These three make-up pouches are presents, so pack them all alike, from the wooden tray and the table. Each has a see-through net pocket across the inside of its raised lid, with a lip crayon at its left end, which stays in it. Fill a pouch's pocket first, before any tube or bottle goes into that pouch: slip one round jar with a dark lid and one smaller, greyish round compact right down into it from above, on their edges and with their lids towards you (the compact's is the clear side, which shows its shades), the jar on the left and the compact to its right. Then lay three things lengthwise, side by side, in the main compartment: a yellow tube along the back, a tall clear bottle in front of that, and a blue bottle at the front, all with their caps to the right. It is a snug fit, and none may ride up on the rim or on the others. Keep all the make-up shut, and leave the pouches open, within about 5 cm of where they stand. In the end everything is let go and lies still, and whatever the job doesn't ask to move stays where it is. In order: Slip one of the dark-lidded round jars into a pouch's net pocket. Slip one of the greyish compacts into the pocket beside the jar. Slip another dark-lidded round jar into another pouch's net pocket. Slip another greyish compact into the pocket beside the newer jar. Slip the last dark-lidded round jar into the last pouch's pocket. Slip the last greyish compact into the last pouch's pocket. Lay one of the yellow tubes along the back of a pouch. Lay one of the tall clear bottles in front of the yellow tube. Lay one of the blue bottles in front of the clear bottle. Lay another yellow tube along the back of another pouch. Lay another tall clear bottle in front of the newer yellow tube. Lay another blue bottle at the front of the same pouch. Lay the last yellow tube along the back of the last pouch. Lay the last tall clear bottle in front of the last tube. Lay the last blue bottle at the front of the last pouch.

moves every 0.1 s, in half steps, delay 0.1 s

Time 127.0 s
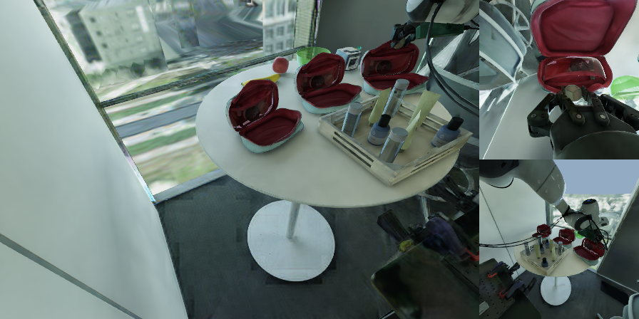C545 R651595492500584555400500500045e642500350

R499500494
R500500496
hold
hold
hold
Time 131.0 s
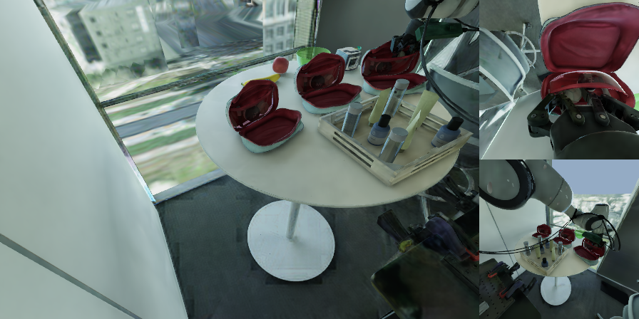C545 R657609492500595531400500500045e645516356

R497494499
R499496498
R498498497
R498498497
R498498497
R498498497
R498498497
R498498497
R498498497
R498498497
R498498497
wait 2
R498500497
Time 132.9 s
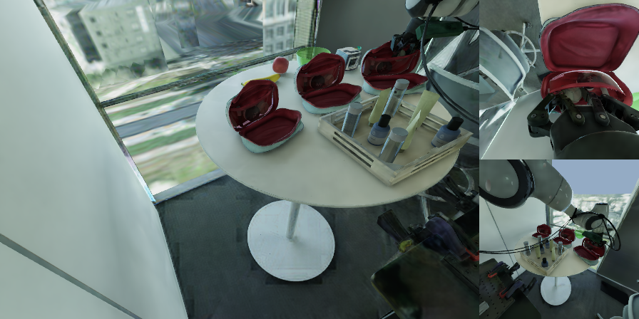C545 R656608492500595531400500500045e645516356

hold
hold
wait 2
R501500502500500500514
R501500502500500500509
R501500502500500500509
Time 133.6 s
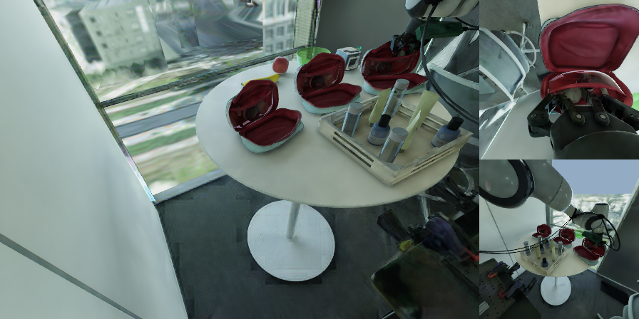C545 R656608491500595531400500499052e645515356

hold
R498492497
R496482493
R494464490
R491446489
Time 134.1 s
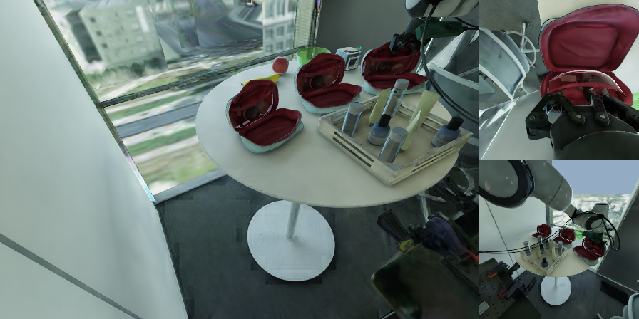C545 R656607491500595531400500499054e645514355

R490424483
R491408477
R493402472497498502500
R495400468495494503500
R495422455498482508500
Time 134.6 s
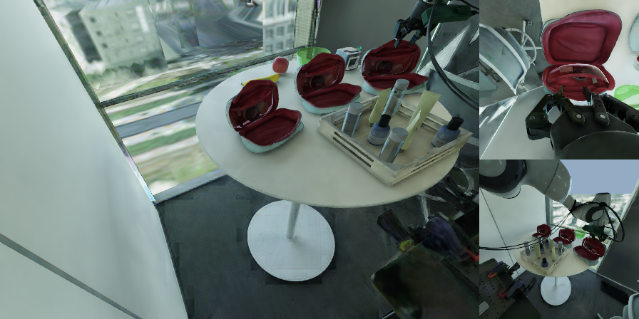C545 R655591491499594533400500499054e645505352

R490446443500470512500
R489478430503460517500
R485496423506454522500
R485504423510452524500
R484506421511450523500
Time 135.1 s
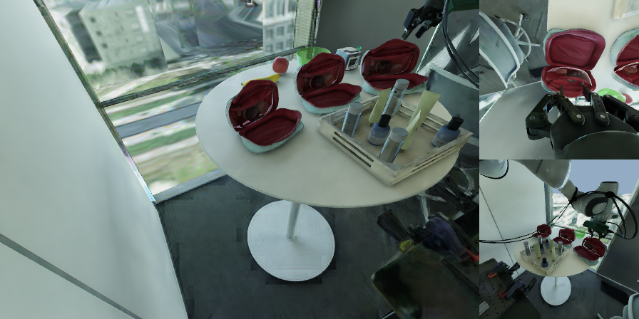C545 R653586481485593532403493475054e650494345

R485502423511450523500
R485500426513450522500
R486496427514450524508
R486496427512450525508
R486496427512450525505
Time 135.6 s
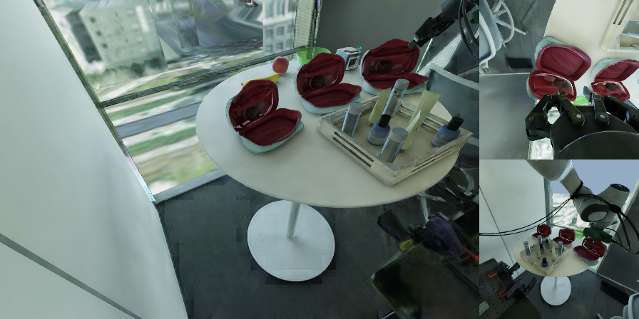C545 R651590467464589529418484445062e660488339

R488494431512450525500
R487492434512452525500
R488490435513452527500
R488488440513452527500
R489488442513452527500
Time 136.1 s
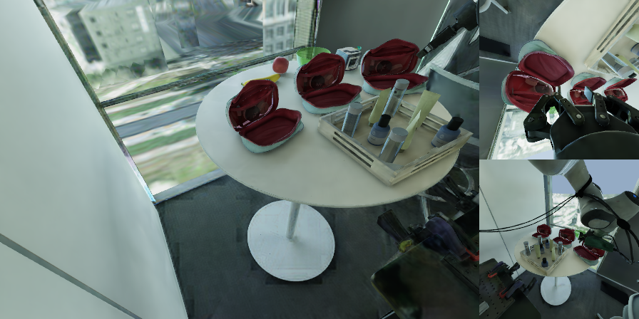C545 R649592453445582517442478421062e668487335

R491490445514452529500
R491492449514452529500
R491494452515452530500
R493496456515454530500
R495498459515454530500
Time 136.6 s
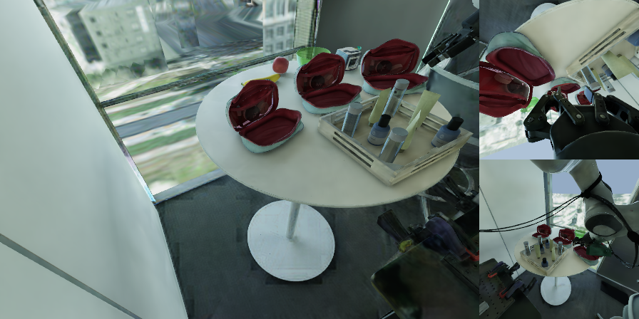C545 R646593438432574501473477406062e673488333

R499498462515452530500
R501498462516452528500
R503500466516452528500
R506500466516452528500
R508500465514450529500
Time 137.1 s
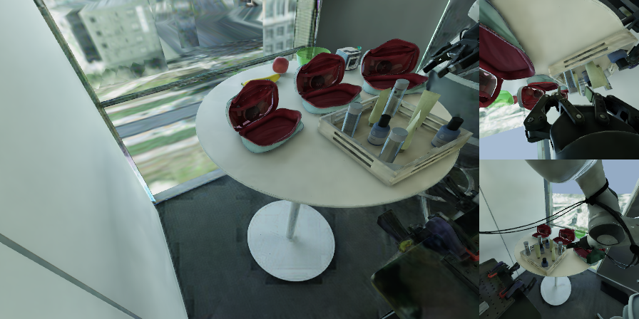C545 R643595425425564482507481402062e678492334

R508500465514452529500
R509502464514452529500
R509502464514452529500
R508502465513454527500
R510498485513468522500
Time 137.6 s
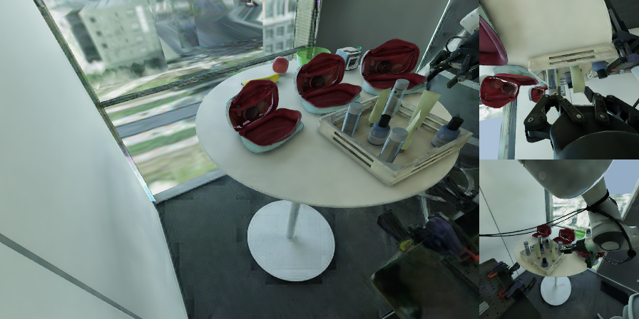C545 R641597412427555461540489409062e680498337

R508500491511476519500
R509500495510482517500
R508500493509482516500
R509500495508486514500
R510500501506490510500
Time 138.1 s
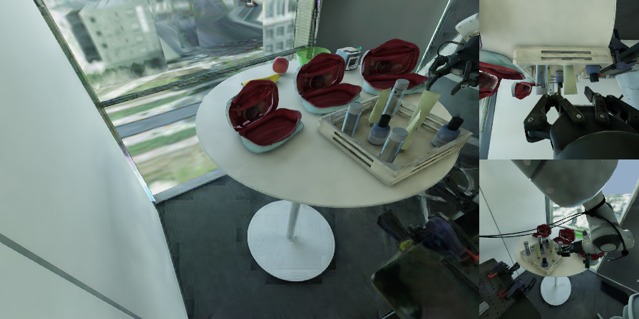C545 R640598406429552452553495416062e681501338

R506500506504494511500
R504502507503496510500
R500502507503498510500
R497504506504498507500
R499504505504498507500
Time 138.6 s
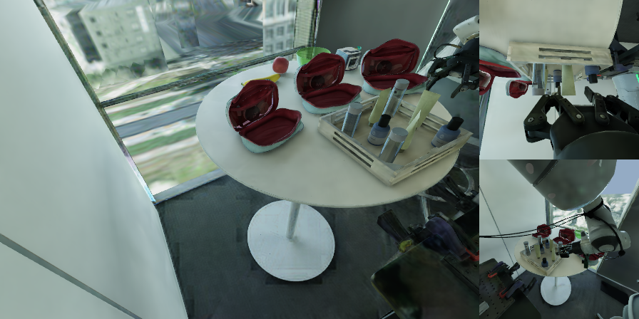C545 R639599405430551450556496417062e681501338

R501502509504498507500
R505502513506500506500
R509500516506500506500
R510500517505502504500
R510500517505502504500
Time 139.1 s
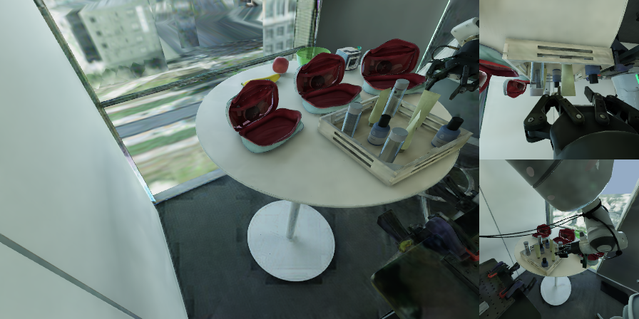C545 R638599404430550449557497418062e681502339

R510500517505502504500
R510500517505502504500
R510500517
R506500515
R503500510
R499500505
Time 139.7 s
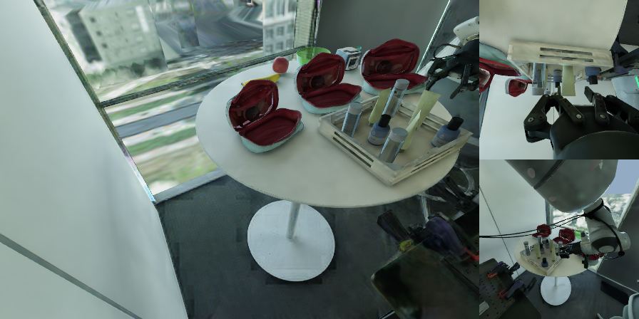C545 R640599406429551451557500418062e682502339

R497498502
R496496500
R495494499
R496494498
R498496497
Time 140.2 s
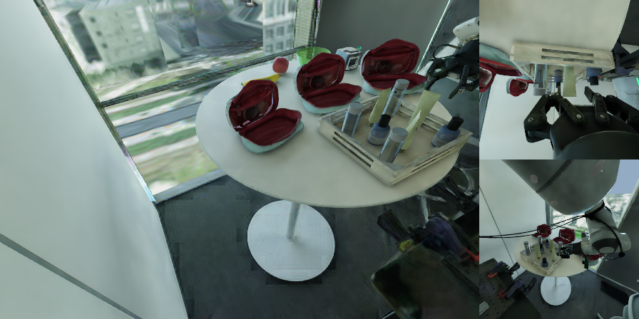C545 R639600406429550451557500418062e682503339

R501496497
R501496497
R501496497
hold
R495502496
R492508493500498500500
R479516484
R470522476499496498500
R470522476
R468526477
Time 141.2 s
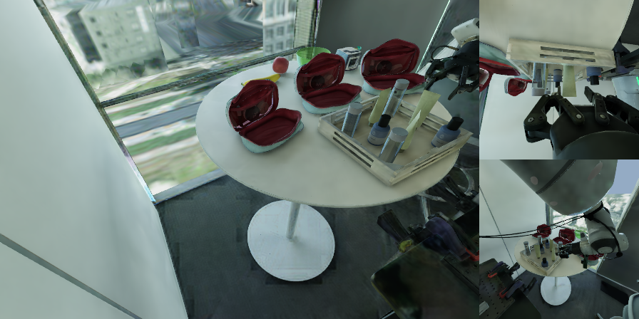C545 R637600404429549449558499419062e682503339

R469526479
R470524480
R477520484
R480518486
R481516488
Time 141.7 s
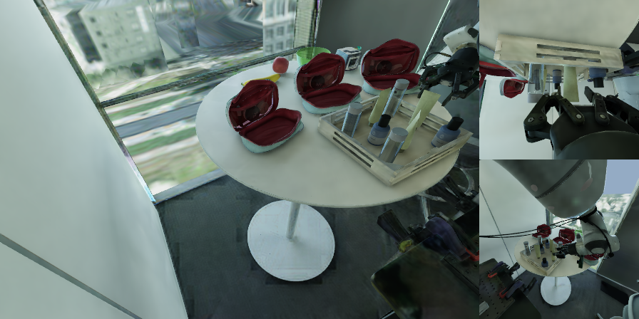C545 R633603401430548448559499419062e681503340

R480516486
R481514488
R481514488
R482514489
R486510492
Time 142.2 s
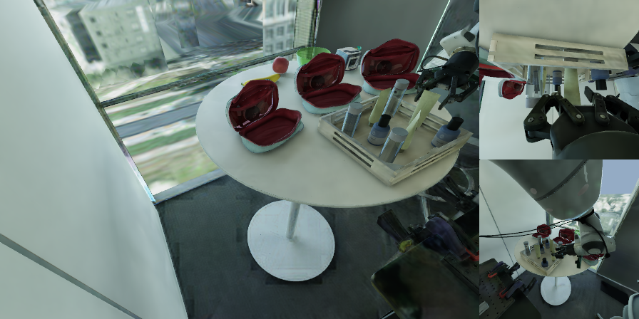C545 R631605400430548448559498419062e681503340

R489508493
R492506493
R493504495
R493504495
R493504495
R494502494
